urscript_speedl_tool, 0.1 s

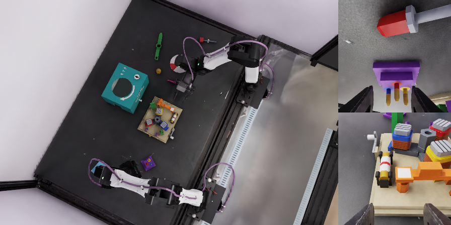R 55 1307 363, -42 37 -83, -90 -3 44, 40. L -135 1315 26, 41 88 23, -46 -2 89, 32. Camera 1369, 0 98 22, 100 0 0

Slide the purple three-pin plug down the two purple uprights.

speedl(in_tool([0.000, 0.000, 0.000, 0.00, 0.00, 0.00]), a=5) # right
rq_move(138) # right
speedl(in_tool([0.000, 0.000, 0.000, 0.00, 0.00, 0.00]), a=5) # left
rq_move(166) # left
